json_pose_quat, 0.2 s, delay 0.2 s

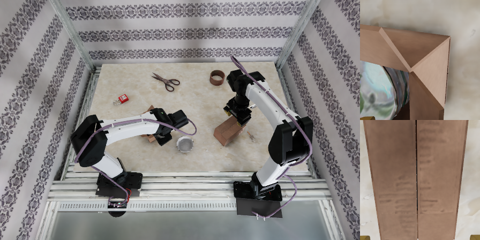R 275 -192 154, -2 -1 -100, -74 -67 2, 51. L 209 148 95, 35 26 -90, -67 -60 -43, 57. Camera -193 -7 925, 50 6 -87, 9 -100 -2
{"right": {"position": [0.275, -0.192, 0.154], "rotation": [0.007, 0.914, -0.406, -0.006], "gripper": 0.051}, "left": {"position": [0.209, 0.148, 0.095], "rotation": [0.194, -0.888, 0.402, -0.110], "gripper": 0.057}}

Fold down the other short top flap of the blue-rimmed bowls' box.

{"right": {"rotation": [0.008, 0.914, -0.406, -0.006], "gripper": 0.052}, "left": {"position": [0.212, 0.160, 0.092], "rotation": [0.206, -0.887, 0.405, -0.083], "gripper": 0.021}}
